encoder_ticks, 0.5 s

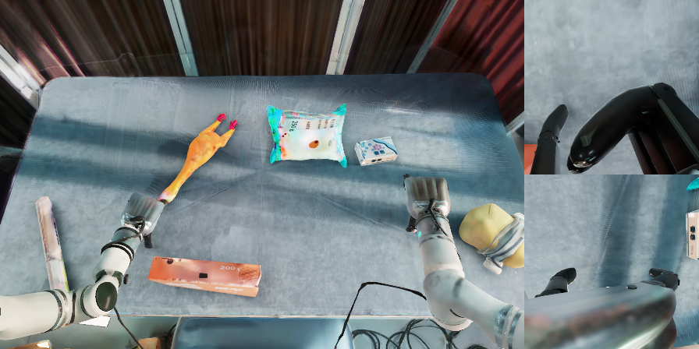R joints 36 -74 30 -98 -10 57 -74, 481 -365 117, 8 -1 -100, 99 -13 8, 99, tips -1 72 137, -7 157 143, -16 79 91, -33 80 77, -49 79 65. L joints -59 -89 1 -76 21 44 51, 493 257 17, -2 0 -100, 99 -13 -2, 98, tips -9 69 143, -4 155 150, 11 78 90, 26 80 78, 42 87 67. Camera 188 -36 863, 47 1 -88, -3 -100 -3
2462,1208,2389,938,1937,2701,1205,99,-1,72,137,-7,157,143,-16,79,91,-33,80,77,-49,79,65,1381,1032,2064,1188,2291,2548,2623,98,-9,69,143,-4,155,150,11,78,90,26,80,78,42,87,67

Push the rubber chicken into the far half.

2462,1208,2389,938,1937,2701,1205,104,-1,73,137,-7,157,143,-16,79,91,-33,80,77,-49,79,65,1372,1027,2060,1200,2282,2540,2624,104,-9,70,143,-4,155,150,11,78,90,26,80,78,42,87,67
